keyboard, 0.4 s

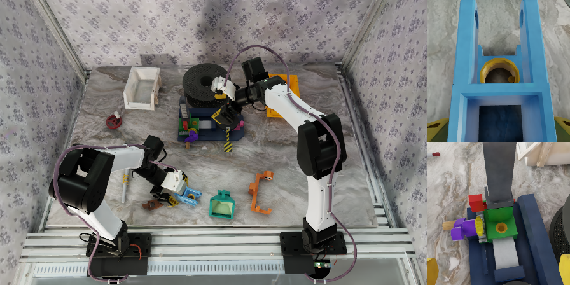R -1 782 587, -80 59 12, 14 -1 99, 80. L -129 931 328, 64 72 -28, -39 -1 -92, 59. Camera 947, -1 87 49, 100 1 0

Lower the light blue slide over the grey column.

-
